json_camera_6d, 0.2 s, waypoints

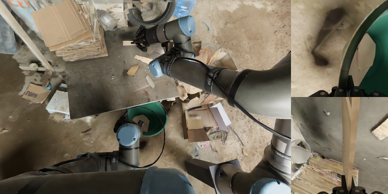R -65 -298 722, -76 -4 65, 7 99 15, 4. L -46 196 767, 5 19 98, 49 -86 14, 3. Camera 1139, 9 -32 -94
{"right": {"position": [-0.065, -0.298, 0.722], "rotation": [0.644, -0.161, 0.748, 0.073, 0.986, 0.149], "gripper": 0.004}, "left": {"position": [-0.046, 0.196, 0.767], "rotation": [-0.868, -0.477, 0.137, 0.494, -0.857, 0.144], "gripper": 0.003}}

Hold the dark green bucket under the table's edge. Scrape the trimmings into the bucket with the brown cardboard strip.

{"right": {"position": [-0.066, -0.297, 0.721], "rotation": [0.647, -0.161, 0.745, 0.073, 0.986, 0.150], "gripper": 0.000}, "left": {"position": [-0.040, 0.196, 0.768], "rotation": [-0.870, -0.475, 0.132, 0.491, -0.860, 0.141], "gripper": 0.000}}
